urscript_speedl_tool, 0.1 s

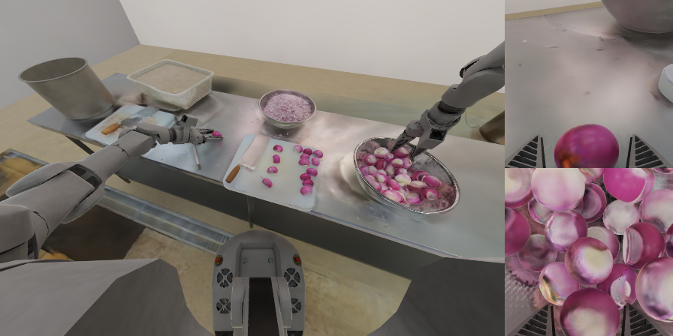R 649 516 451, 22 97 11, -85 14 51, 60. L -204 591 646, 60 54 58, 70 0 -72, 76. Base. Head 0 54. Camera 626, -1 81 58, 100 1 0

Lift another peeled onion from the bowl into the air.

speedl(in_tool([-0.008, 0.000, -0.004, 0.00, 0.00, 0.00]), a=5) # right
rq_move(150) # right
speedl(in_tool([0.005, 0.004, 0.002, 0.00, 0.00, 0.00]), a=5) # left
rq_move(89) # left
set_base([0.000, 0.000, 0.00])
set_head([0.00, 0.00])
